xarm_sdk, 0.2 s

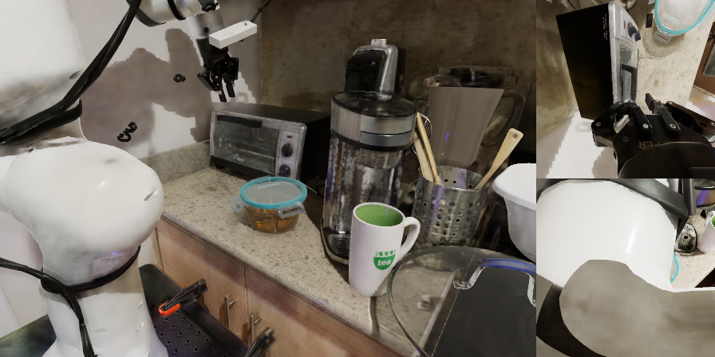R 511 317 288, 28 1 -96, -96 -3 -29, 31. Camera -73 -379 410, 68 62 -39, 67 -74 -1
arm.set_servo_cartesian([510.7, 316.8, 287.5, -163.4, 0.0, -88.2])
arm.set_gripper_position(297)

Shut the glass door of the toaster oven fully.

arm.set_servo_cartesian([510.8, 318.4, 287.1, -163.2, 0.2, -88.2])
arm.set_gripper_position(288)
